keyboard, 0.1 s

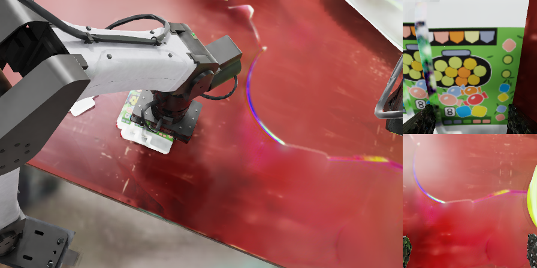R 334 394 184, 14 88 45, 96 -1 -28, 94. L 30 689 266, -8 100 1, 94 8 -33, 59. Camera 705, 14 93 35, 99 -15 0

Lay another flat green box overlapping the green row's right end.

L> x6
